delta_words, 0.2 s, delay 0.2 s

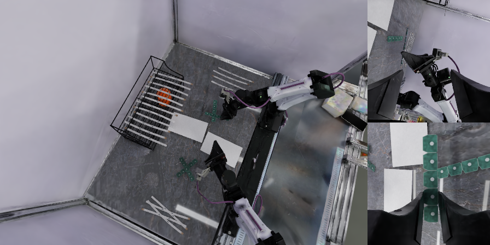R 225 1064 382, -76 65 -8, 31 48 82, 23. L 163 964 185, -40 23 89, -25 -96 14, 81. Camera 1142, 1 95 31, 100 -1 0

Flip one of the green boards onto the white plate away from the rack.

R left 34 up 56 near 50 tipnear 24 cw 6 tipleft 9 close 23 L left 2 up 3 away 1 tipaway 1
